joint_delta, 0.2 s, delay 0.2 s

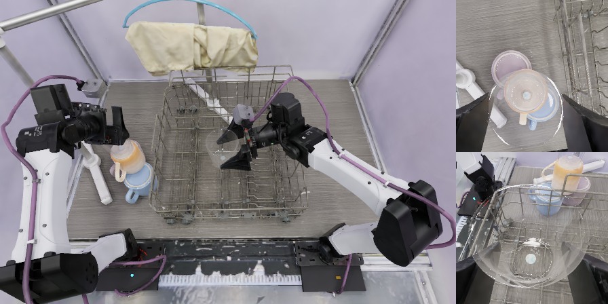R joints 32 80 59 -2 -64 -21, 224 14 266, -15 98 -17, 99 15 -1, 75. L joints 12 66 73 -52 16 14, 297 330 268, 73 -12 -68, -15 -99 2, 82. Camera -112 -6 856, 50 1 -87, -1 -100 -1

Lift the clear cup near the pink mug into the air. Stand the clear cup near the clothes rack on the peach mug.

R500500500500500500460 L499481457541499499459
